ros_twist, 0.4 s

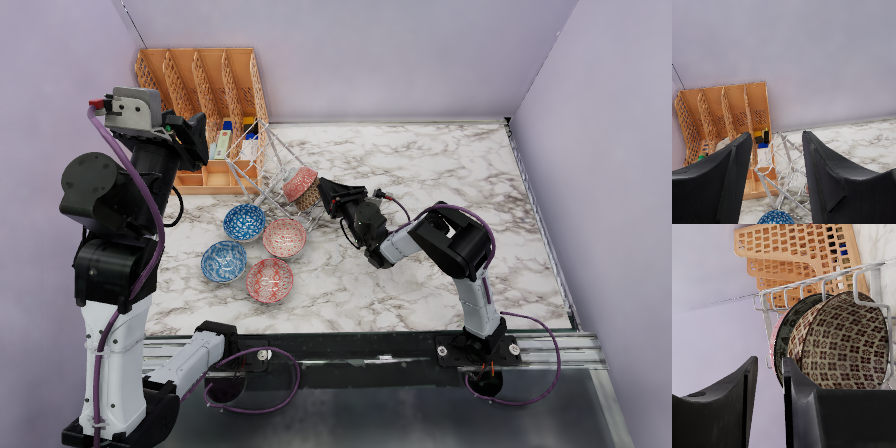R 407 62 143, 92 39 1, -7 20 -98, 22. L 253 264 538, 97 -15 18, -15 -99 -2, 44. Camera -172 45 941, 50 -1 -87, -2 -100 0

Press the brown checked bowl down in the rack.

right_twist: {linear: {x: -0.026, y: -0.049, z: 0.030}, angular: {x: -0.32, y: 0.16, z: 0.04}}
right_gripper: {position: 0.024}
left_twist: {linear: {x: 0.000, y: 0.000, z: 0.000}, angular: {x: 0.00, y: 0.00, z: 0.00}}
left_gripper: {position: 0.045}
